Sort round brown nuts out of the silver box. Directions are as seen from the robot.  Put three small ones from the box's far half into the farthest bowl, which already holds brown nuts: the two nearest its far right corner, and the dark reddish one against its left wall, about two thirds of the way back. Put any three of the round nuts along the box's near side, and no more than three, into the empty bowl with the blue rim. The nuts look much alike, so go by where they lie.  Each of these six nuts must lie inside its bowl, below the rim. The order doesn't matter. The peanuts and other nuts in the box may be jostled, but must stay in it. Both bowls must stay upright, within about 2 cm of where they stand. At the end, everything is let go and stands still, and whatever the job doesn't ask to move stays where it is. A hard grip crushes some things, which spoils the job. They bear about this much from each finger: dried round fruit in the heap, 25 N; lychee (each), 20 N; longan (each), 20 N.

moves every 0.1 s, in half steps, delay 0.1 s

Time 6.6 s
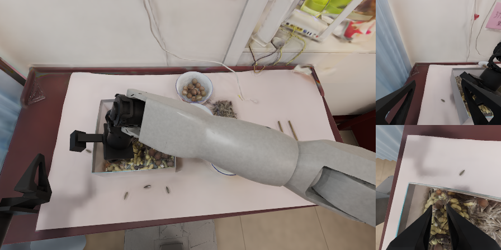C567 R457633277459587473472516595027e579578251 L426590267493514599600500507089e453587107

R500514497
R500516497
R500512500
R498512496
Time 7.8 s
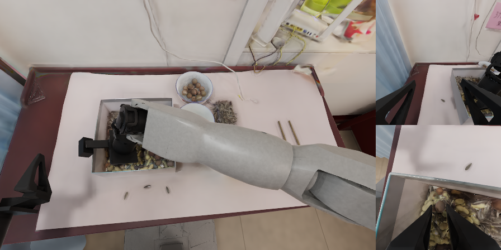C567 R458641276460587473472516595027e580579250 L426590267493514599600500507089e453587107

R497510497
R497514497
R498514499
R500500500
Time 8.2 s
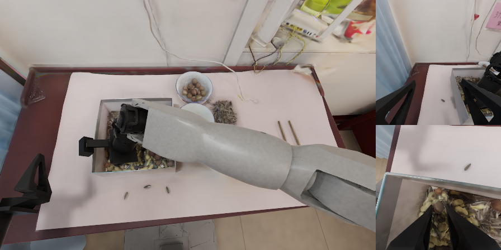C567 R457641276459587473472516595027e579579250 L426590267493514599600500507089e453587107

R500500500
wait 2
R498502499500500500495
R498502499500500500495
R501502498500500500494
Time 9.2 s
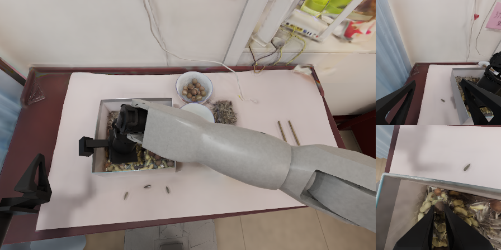C567 R457641276459587473472516595019e579579250 L426590267493514599600500507089e453587107

hold
R500500500500498500507
R509480502
R519458506
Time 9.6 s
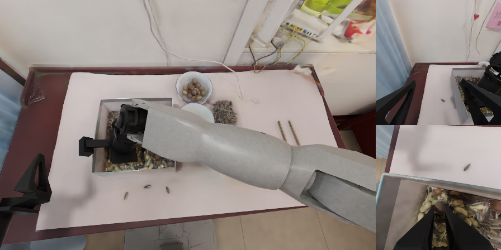C567 R457641276459587473472516595019e580579250 L426590267493514599600500507089e453587107

R546432508503498500500
R573418520504498498500
R595414528505500497500
R602414528508500496500
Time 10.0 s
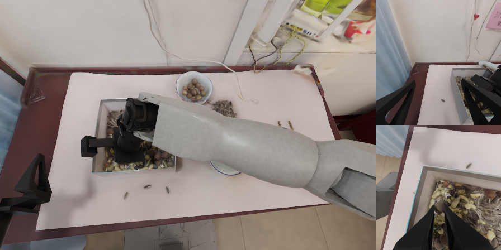C567 R466630275460588473469515594019e589574252 L426590267493514599600500507089e453587107

R612428519507498495500
R617440513508496494500
R624462511510496495500
R630476511511496493500
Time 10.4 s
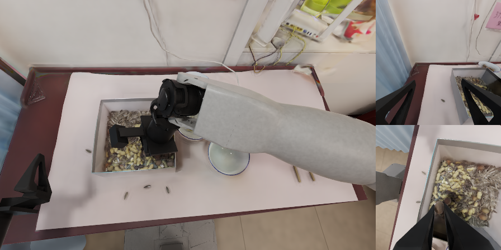C567 R490616278464590477468511594019e610562250 L426590267493514599600500507089e453587107

R635488507509496492500
R636494503509496492500
R632508502511496493500
R631520501511496493500
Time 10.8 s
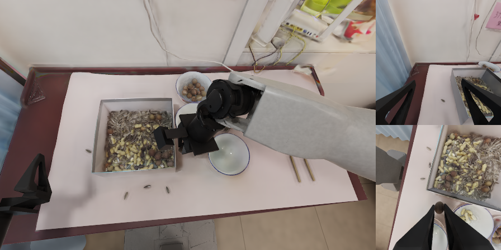C567 R514616279469593482465506593019e628553242 L426590267493514599600500507089e453587107

R613538499508496494500
R591552498505498494500
R568566497504498495500e526506457
R551572496504498498500e515518463
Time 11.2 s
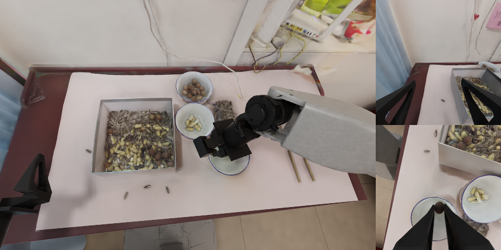C567 R532624279473595486463503593019e639548234 L426590267493514599600500507089e453587107

R545580493503500497500
R541578495
R534562500503498497500
R526544504
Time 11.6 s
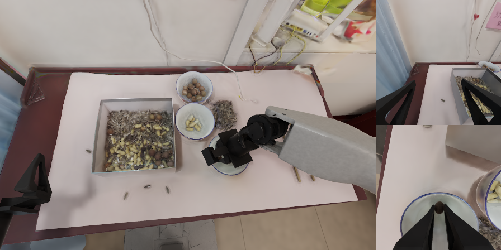C567 R541641278474596488462501593019e640552228 L426590267493514599600500507089e453587107

R512520502
R502504501
R499496504
R499494507
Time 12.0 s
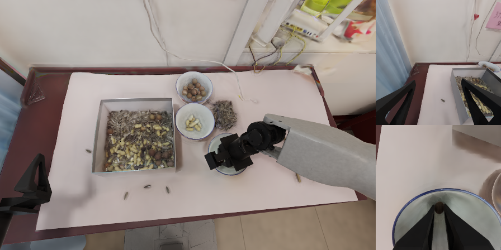C567 R542644277475596488461502592019e640553227 L426590267493514599600500507089e453587107

R499494507
R499496504
hold
hold
hold
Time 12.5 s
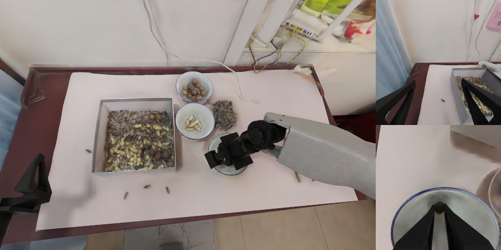C567 R542644278475596488461501592019e640553227 L426590267493514599600500507089e453587107

R500498500500500500514
R500498500500500500509
R492478504499502502500
R482458506
